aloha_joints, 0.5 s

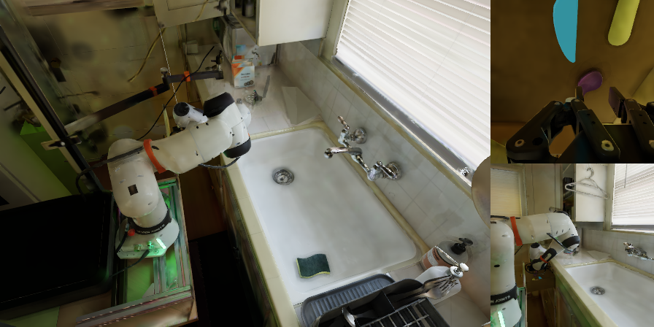R joints 11 79 56 -109 -123 152 50, 160 637 56, 0 55 -84, -100 -2 -1, 35. Camera 179 -520 1008, 18 65 -74, 96 -27 0
[0.187, 1.378, 0.972, -1.907, -2.143, 2.648, 0.876, 0.41]

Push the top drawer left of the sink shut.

[0.069, 1.254, 0.985, -2.070, -2.025, 2.711, 0.829, 0.42]
